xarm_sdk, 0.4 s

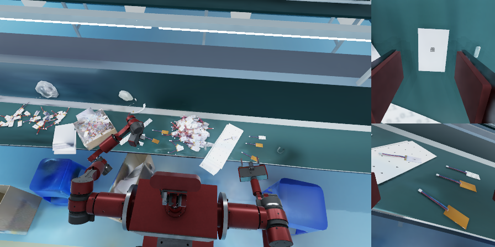R 390 -421 121, 94 0 -35, 10 -95 29, 92. L 507 332 36, 1 1 -100, -98 18 -1, 41. Camera -136 -41 1335, 53 3 -84, 8 -100 1
right.set_servo_cartesian([390.2, -421.3, 121.3, 140.6, -63.2, 42.5])
right.set_gripper_position(847)
left.set_servo_cartesian([507.0, 332.0, 36.2, -179.5, 0.7, -100.3])
left.set_gripper_position(381)

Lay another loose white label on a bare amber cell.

right.set_servo_cartesian([390.2, -421.0, 121.5, 140.6, -63.1, 42.5])
left.set_servo_cartesian([502.1, 326.3, 33.3, -179.8, 0.5, -102.0])
left.set_gripper_position(386)
